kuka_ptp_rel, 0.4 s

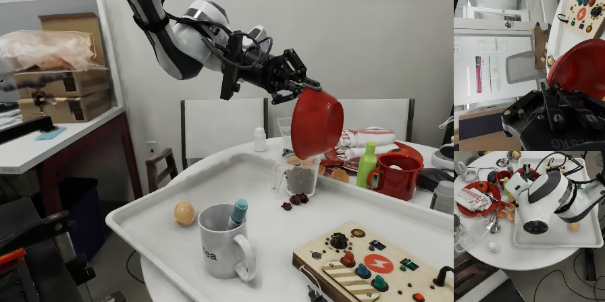R joints 18 56 5 -79 -76 92 47, 701 4 255, 18 -95 -27, -5 26 -96, 4. Camera 159 -364 396, 58 72 -39, 76 -65 -6

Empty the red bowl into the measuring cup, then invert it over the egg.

PTP_REL {A1 3.47, A2 4.50, A3 -1.67, A4 4.28, A5 -1.42, A6 -4.79, A7 0.21}
GRIP(0.0)
